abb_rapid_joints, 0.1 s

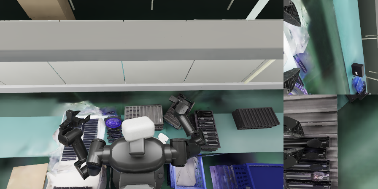R joints -18 -41 24 -100 50 61 84, 444 -408 86, 17 -9 -98, 78 -60 19, 25. L joints 12 15 45 -132 -18 55 -81, 376 442 245, 75 -31 -58, -37 -93 1, 92. Camera -91 -12 1440, 47 -2 -88, -2 -100 1
T_ROB_R: MoveAbsJ [-17.9,-40.6,23.6,-100.0,50.3,61.5,84.4], vmax, fine, tool0;
T_ROB_R: g_MoveTo 25.0;
T_ROB_L: MoveAbsJ [11.7,14.6,45.1,-132.1,-18.4,55.4,-80.9], vmax, fine, tool0;
T_ROB_L: g_MoveTo 92.4;

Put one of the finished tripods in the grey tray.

T_ROB_R: MoveAbsJ [-20.2,-45.2,24.2,-105.8,52.3,63.9,92.1], vmax, fine, tool0;
T_ROB_R: g_MoveTo 14.3;
